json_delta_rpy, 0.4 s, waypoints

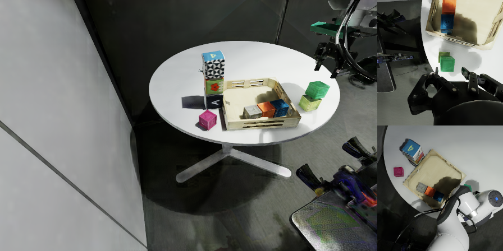R 521 -195 150, -8 17 -98, 98 -14 -10, 74. Camera 139 542 568, 66 -24 -71, -42 -90 -9

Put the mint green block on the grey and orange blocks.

{"arm": {"position": {"x": -2.1, "y": 5.5, "z": -58.5}, "rotation": {"roll": -0.3, "pitch": 0.4, "yaw": 0.3}}}
